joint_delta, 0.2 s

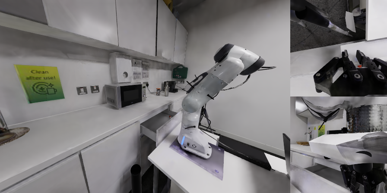R joints 6 -35 -85 -149 -45 136 -32, 131 -405 -32, 8 1 -100, 19 98 3, 31. Camera -139 627 353, 67 -70 -24, -72 -69 0

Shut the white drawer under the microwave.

R625514369497466564512499
